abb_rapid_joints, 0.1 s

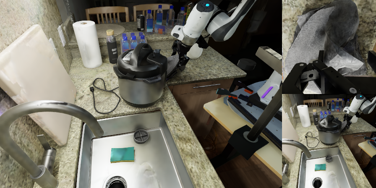R joints 23 10 13 -142 -66 161 13, 308 -413 120, -5 -42 -91, 9 90 -42, 73. Camera 852 241 555, -33 -69 -64, -90 43 -1
MoveAbsJ [23.4,9.6,12.9,-142.3,-65.6,161.4,13.4], vmax, fine, tool0;
g_MoveTo 72.8;

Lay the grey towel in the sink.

MoveAbsJ [23.7,11.0,12.9,-141.0,-65.4,161.1,14.4], vmax, fine, tool0;
g_MoveTo 31.7;
